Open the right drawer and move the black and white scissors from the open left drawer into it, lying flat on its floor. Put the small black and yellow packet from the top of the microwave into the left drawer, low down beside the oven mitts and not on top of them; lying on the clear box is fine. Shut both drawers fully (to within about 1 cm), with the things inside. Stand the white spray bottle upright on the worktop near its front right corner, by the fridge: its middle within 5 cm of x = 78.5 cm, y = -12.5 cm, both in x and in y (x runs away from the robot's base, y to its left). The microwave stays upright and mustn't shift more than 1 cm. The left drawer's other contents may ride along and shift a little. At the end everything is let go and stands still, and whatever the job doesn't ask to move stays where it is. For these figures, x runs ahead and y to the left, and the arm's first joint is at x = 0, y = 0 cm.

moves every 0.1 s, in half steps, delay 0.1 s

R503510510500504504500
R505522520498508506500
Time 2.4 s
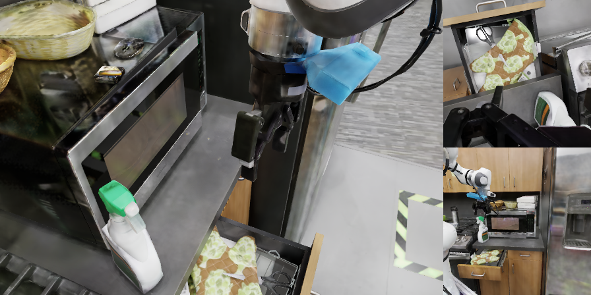C544 R516597335494598480443480420089e618501286

R511552549497520516494
R517578575494532524494
R527606602492542535489
R534624620491548539494
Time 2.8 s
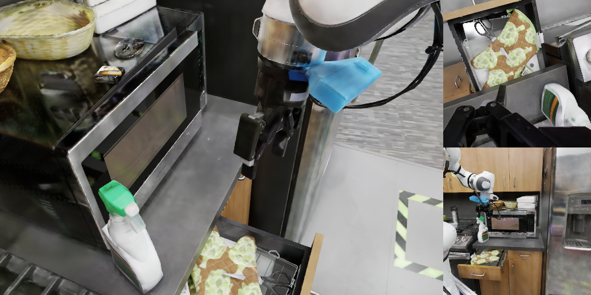C544 R517606343482596480435473429081e617501289

R539632626491550541489
R539634630493552541494
R537634630495552540489
R535634634495552540493
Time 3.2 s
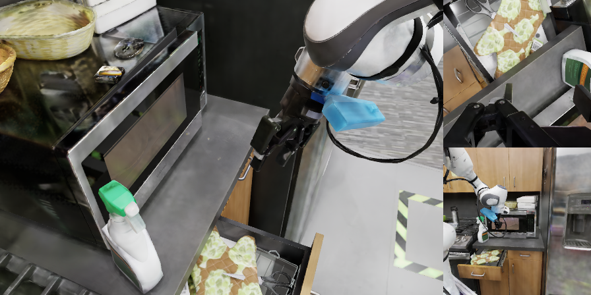C544 R522625361456588483427453450068e611502297

R533636636497552538489
R532638642496552536494
R528638650496552536489
R524640655497550538493
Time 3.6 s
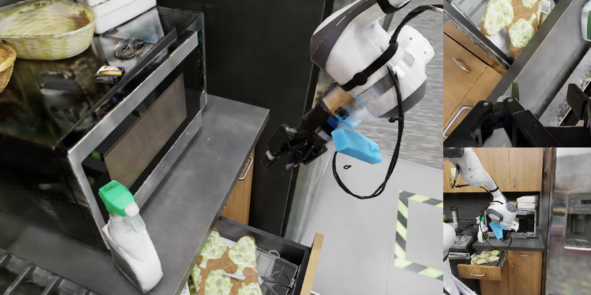C544 R528644377436577495427437474056e600507312

R521640659497550540489
R523642661497550542494
R523644661497550540490
R523644659497550540494
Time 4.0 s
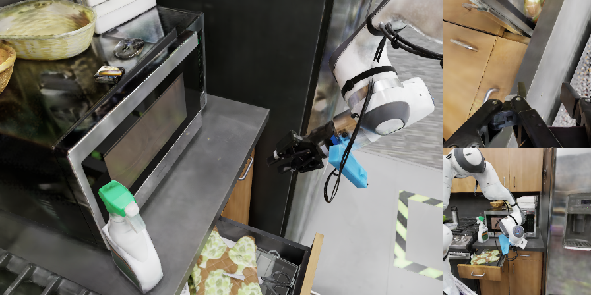C544 R533665399421560514439421499041e589523335

R512638646499546538491
R499632632498542534500
R471618608500534528495
R448604590499526522500
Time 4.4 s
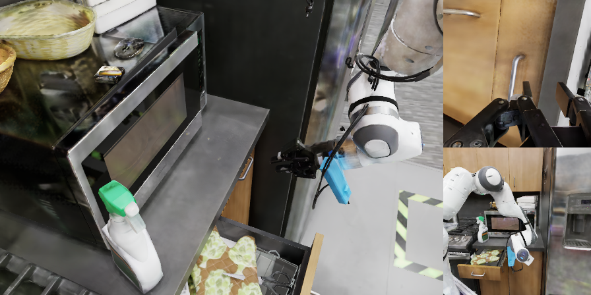C544 R536682414418549529452413512034e585539349

R433584571501518518500
R426568559503514514500
R441548546503510510500
R457534539503508508500
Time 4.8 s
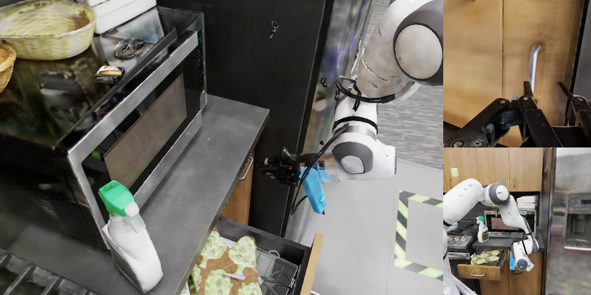C544 R526693421417543535459410516032e582553356

R478520530502506504500
R488510525
R495504518
R495502516
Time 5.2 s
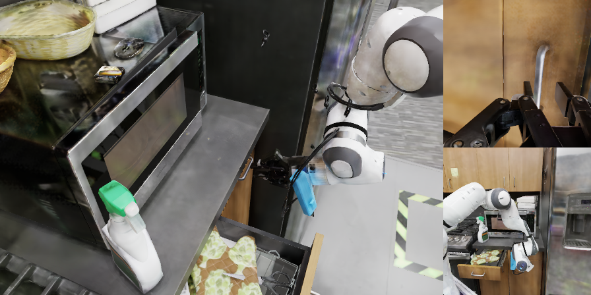C544 R524696423417542536461409516032e581557357

R497502514
R497502514
R497502510
R498502506
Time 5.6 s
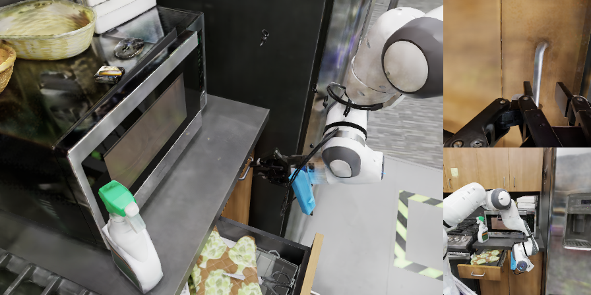C544 R524695424417541537462409516032e581558357

R500502504
hold
hold
hold
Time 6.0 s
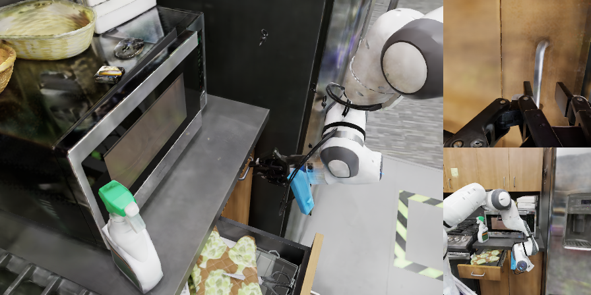C544 R523696425417542537461409516032e581558358

hold
hold
hold
hold
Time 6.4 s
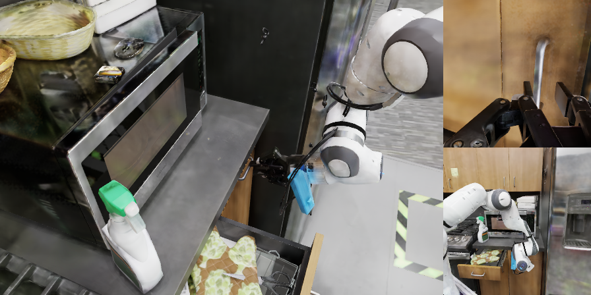C544 R523696425417542537462409516032e581559358

hold
R492504501
R486508505
R477516510
R469522514
R471524514
R475524512
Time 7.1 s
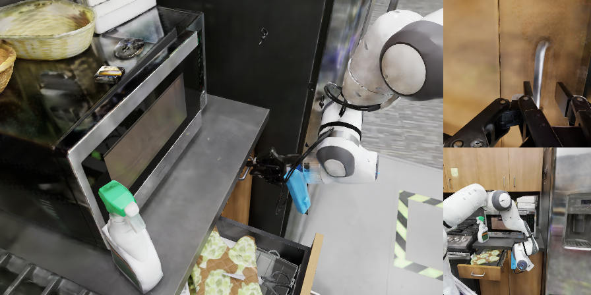C544 R520697426417541537462409516032e581560358

R482518507500500500493
R488514505500500500493
R492510503500500500469
R494506502500498498474
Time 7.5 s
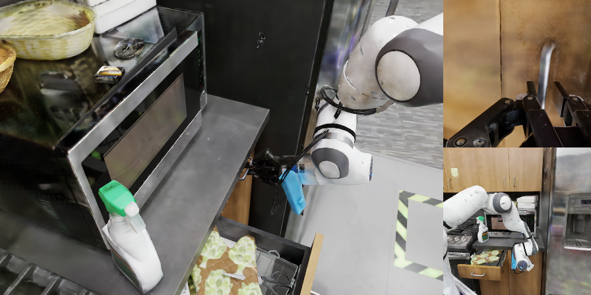C544 R519699427417541538462409516022e580562358

R494504500500498498478
R494504500500498498487
R492502501500498500489
R492502501500498500489
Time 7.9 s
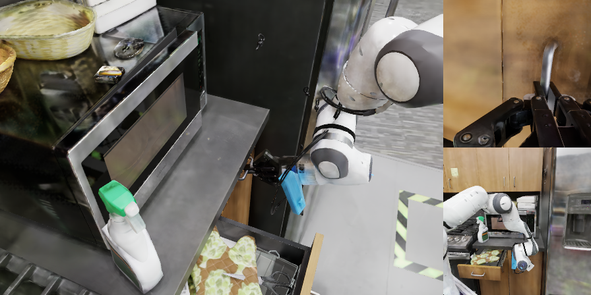C544 R519699427417541538462409516011e581562359

R504502496500498500489
R515502491
R560502472498498496490
R603502453497498492490
R650502432495498488490
R691502415493498484490
R718504403491500481490
R732504396491500479490
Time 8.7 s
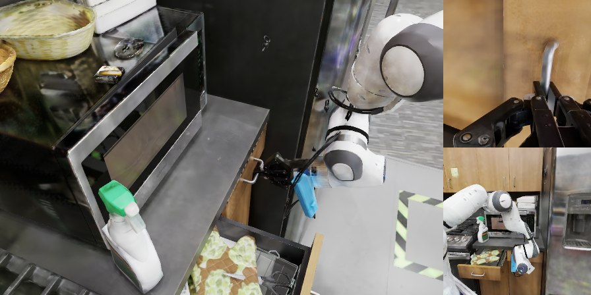C544 R531699422418544536459410516011e584559359

R735504394491502479490
R737504394491502479490
R728504398491504479490
R718504401491504479490
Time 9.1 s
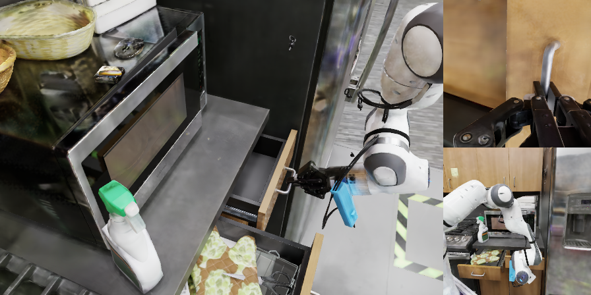C544 R558699410420550534453413518011e591552360

R681502418493504482490
R648502432493504486490
R615502446495504488490
R593502456495502490490
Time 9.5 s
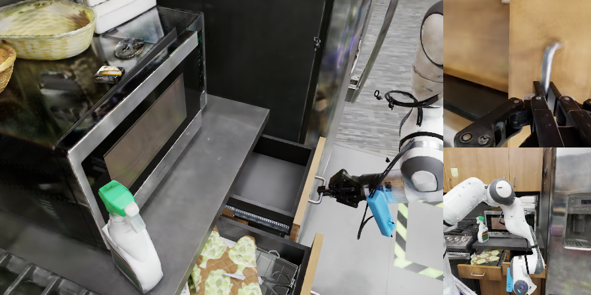C544 R574699404423554534450416520011e596550361

R572502463495502492490
R560502468496502494490
R552502472496502494490
R550502473496502494490
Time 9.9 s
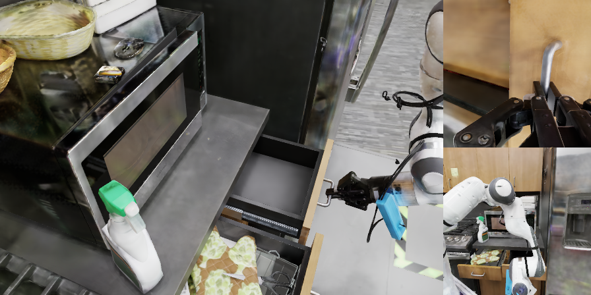C544 R576699403423554534449416520011e597549361

R548502473496502494490
R548502473496502494490
R548502473496502494490
R548502473498500494490
R548502473496500494490
R548502473498500494490
R548502473496502494490
R548502473498502494490
R548502473498502494490
R548502473498502494490
R548502473498500494490
R548502473496500494490
R548502473498502494490
R500500500500500500490
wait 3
R500500500500500500515
R502500500500500500515
R502500500500500500515
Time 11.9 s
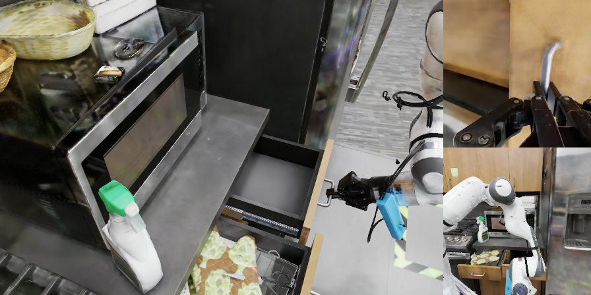C544 R576699403423554534449416520019e597549361

R502500498500500500507
R514492493
R523484488
R534460474504492496509
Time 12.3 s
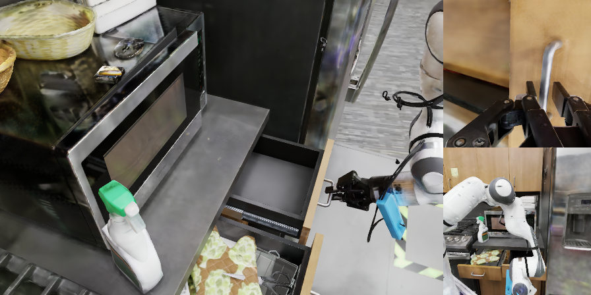C544 R576699403424555534449416520026e598549361

R541436459507482489509
R524400442515460479512
R501370432520444471505
R473362422524432464507
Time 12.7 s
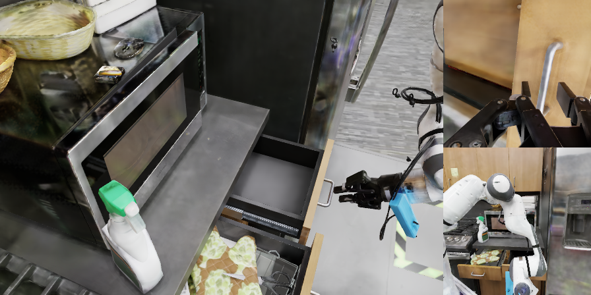C544 R582694398424560526440420508040e597542356

R448366411527428460500
R427394397527426460506
R418422385527424460500
R412450380527424460507
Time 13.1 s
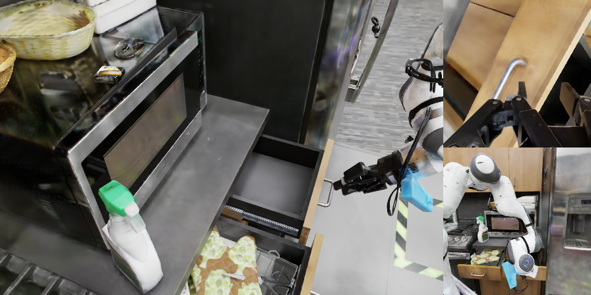C544 R574680389432573509428436473047e592526341

R412470380527424460500
R408482380527422460506
R408486382525422460500
R410488388525422460505
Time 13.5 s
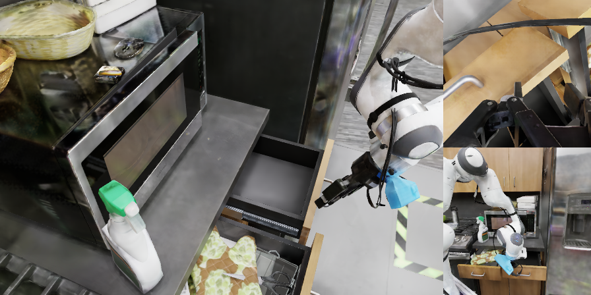C544 R559678374449586497433458439054e585518327

R413488392527422460500
R415490396528424462506
R417492397527424460500
R421498399524430462505
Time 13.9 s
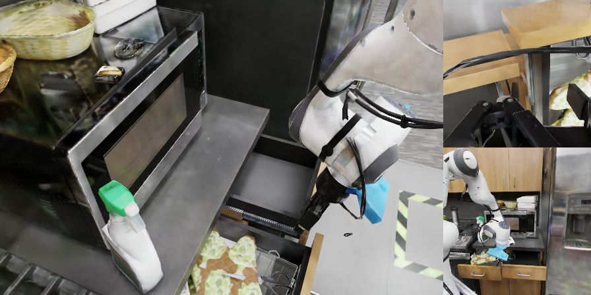C544 R544679360470595494458481411061e577517315

R423504401524436464500
R433522402520448469500
R445540403516458473500
R469544422510472477500
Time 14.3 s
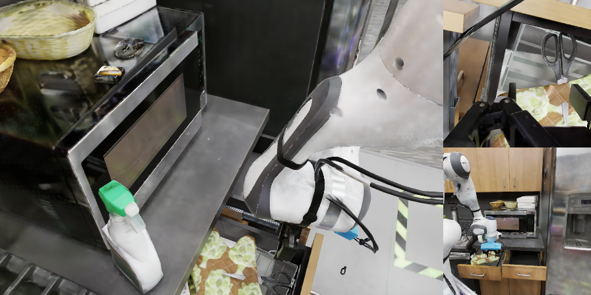C544 R529680343488599499488497401062e570519304

R484542447509482483500
R496530476505492490500
R502518498502498494500
R504508506
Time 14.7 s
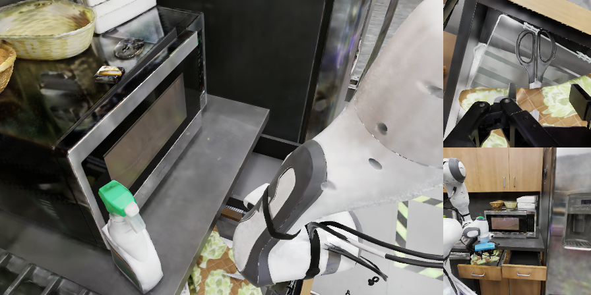C544 R527684338492600501495501400062e565521299

R505502508
R506502506
R508502505
R508502503
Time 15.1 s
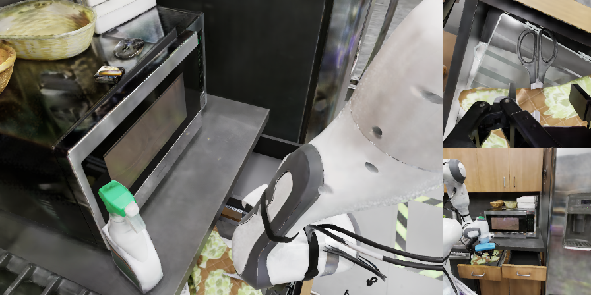C544 R527684339493600502494501400062e564522299

R506502500
R506502498
R504500494
R504500494
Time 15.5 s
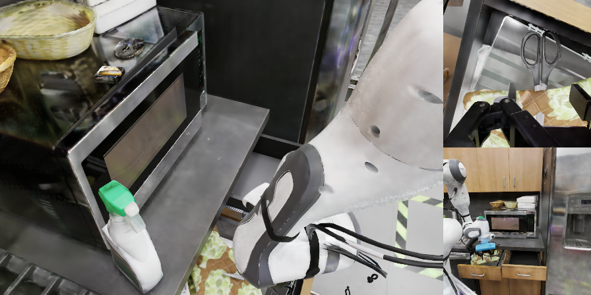C544 R528685339494600502494501400062e564522299

R502500494
R502498496
hold
hold
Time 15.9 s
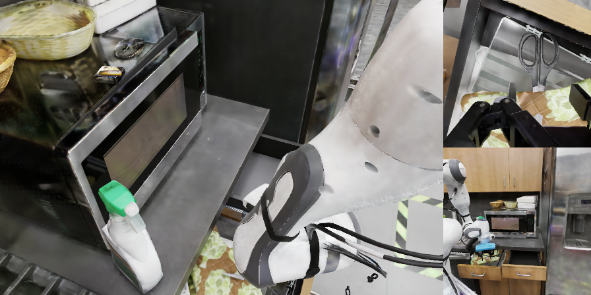C544 R528685339494600501494500400062e564522299

hold
R502510498
R502522498
R504552496
R504580494502502500500
R500586500
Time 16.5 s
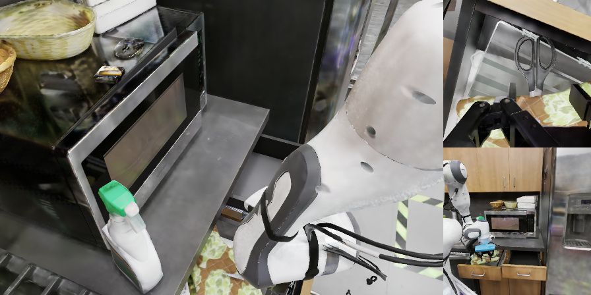C544 R529688337494600499493499400062e562525302

R496586506
R493570511
R491554511506498502500
R489534511506498502500
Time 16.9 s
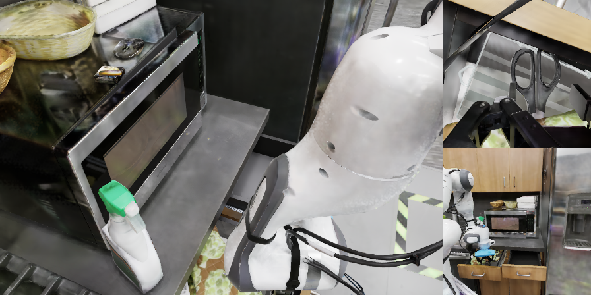C544 R530698337495600499492499400062e557531308

R488522507
R492514505
R492510503
R494508504504498502460
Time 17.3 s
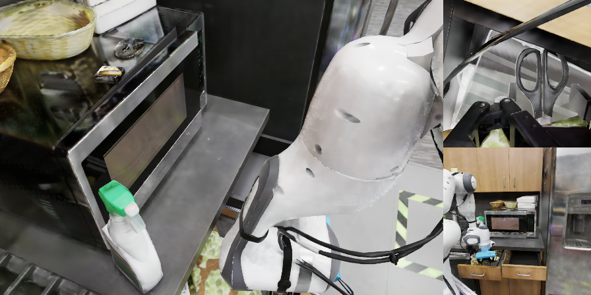C544 R529700337494600500492499400061e556534310

R496508504504498502460
R498508504504498500460
R498508504502498500460
R498506504502500500460
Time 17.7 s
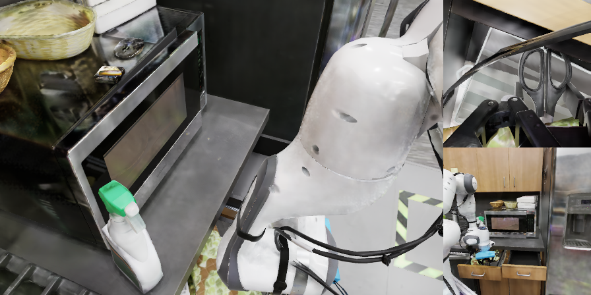C544 R529701337494600501493501400050e556535311

R498504502502500500460
R498490502
R498476502
R501436508
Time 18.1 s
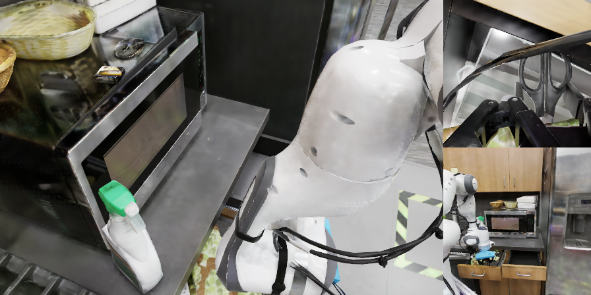C544 R529701337494600502493501400050e556534310

R503398512
R506384504
R515384483494504500490
R522412468492504501490
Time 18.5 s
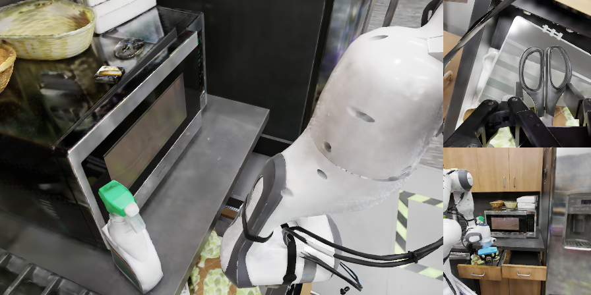C544 R526691344493600506495505400050e559529305

R528442464490504499490
R528466466490504497490
R526478470490504497490
R522484472492504497490
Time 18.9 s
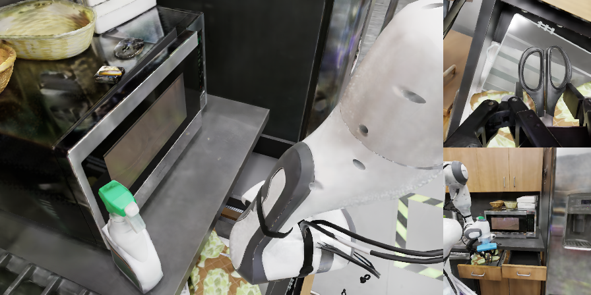C544 R527686343493600505494505400050e563523301

R520484473492504497490
R514482477494504498490
R509484483
R503488490
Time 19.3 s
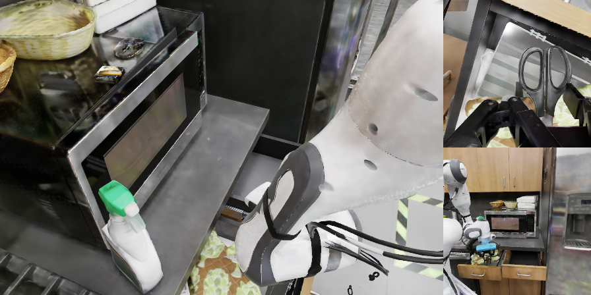C544 R530684339494600502493501400050e565521300

R502494498
hold
R498504504
R498506504
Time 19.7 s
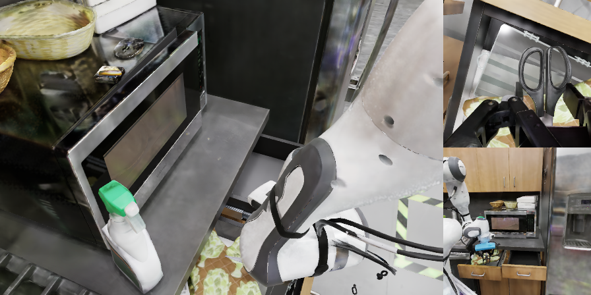C544 R530683339494600501493501400050e566520300

R496506504
R496506504
R496506504
R496506504
R496506504
R496506504
R499502520498514498490
R502496534498526498490
R508486566494552496490
R510478586492572495490
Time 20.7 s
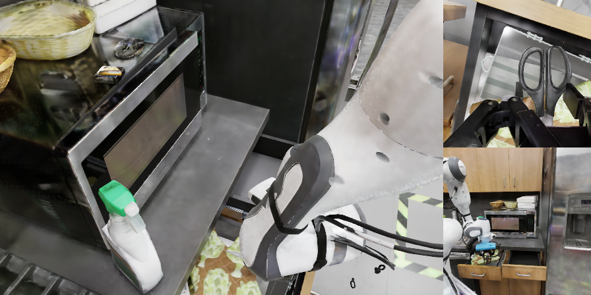C544 R531683343495600501481500402050e566520300

R511474600489584493490
R509472606489590493490
R509474606489592493490
R509478606489594493490
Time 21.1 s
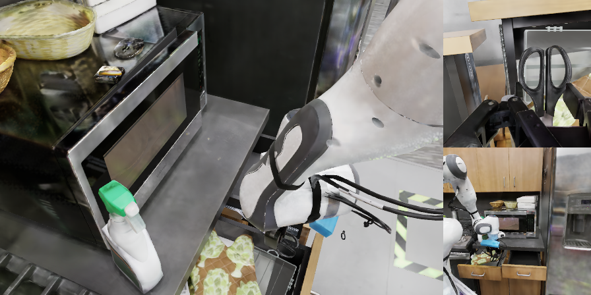C544 R534678359497600497441496420050e567521303

R509484610489594493490
R508490614487594491490
R508500624487594491490
R511506634487594491490
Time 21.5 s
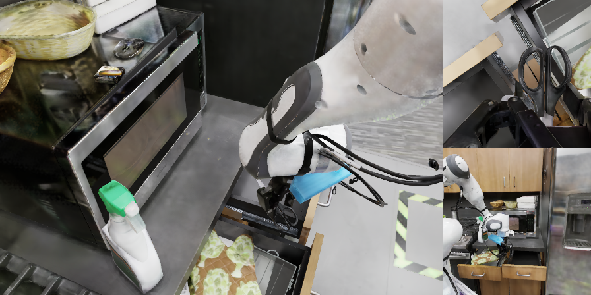C544 R536674375498600492410495457050e565524308

R512514642487594491490
R512520646487594493490
R507530640487588493490
R501540634488584495490
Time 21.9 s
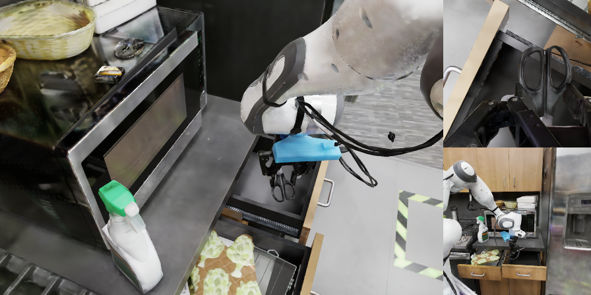C544 R541675398498599487400499509050e561533318

R493564607490566497490
R489584581492550499490
R483610551494532500490
R478626530496520502490
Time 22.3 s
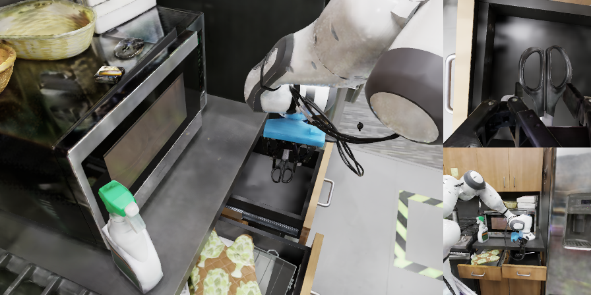C544 R544682409497599485405502532050e558544327

R477632520496512504490
R479632519498510504490
R479612521502508506490
R479592521502506506490
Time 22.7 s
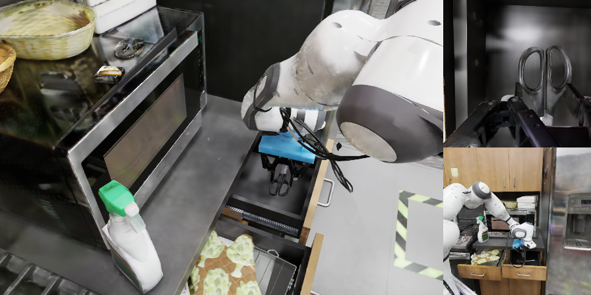C544 R544702410498598482407505536050e555557334

R477566520505504508490
R475548516505504508490
R475528514505504508490
R475518512503504508490
